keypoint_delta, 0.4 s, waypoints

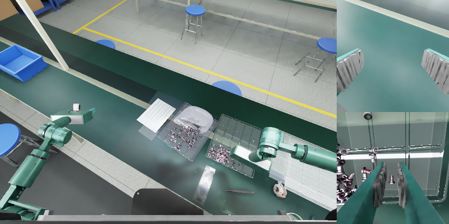R 374 827 244, 10 98 18, 86 1 -51, 16. L -457 738 501, 2 65 76, 100 -2 -1, 80. Base. Camera 843, 0 83 56, 100 0 0

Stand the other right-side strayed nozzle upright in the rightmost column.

R500501500510500494491500505 B500500499
